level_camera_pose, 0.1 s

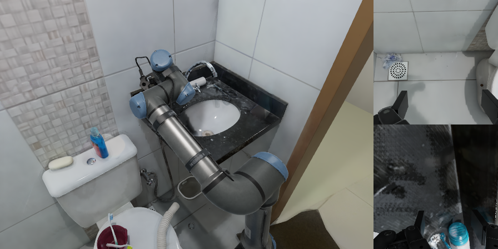R -87 641 906, -1 84 54, -35 -51 78, 59. L -580 771 186, -29 88 38, 80 0 60, 87. Camera 701, 0 68 74, 100 -1 0
R478660476499584554465449578059 L355693296471588538580500560087

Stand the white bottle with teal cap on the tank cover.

R485660485501583555453452574058 L355693296471588538580500560088
